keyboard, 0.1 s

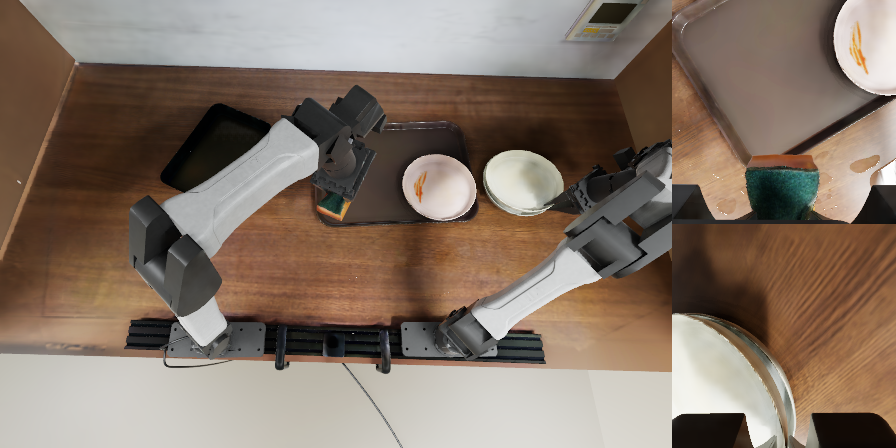R 520 758 334, -18 94 27, 53 33 -78, 9. L 10 634 301, 20 95 25, 88 -6 -47, 39. Camera 808, 1 94 35, 100 -1 0

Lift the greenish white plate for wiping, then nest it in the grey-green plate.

R> r1 s1 e1 z30 L> x4
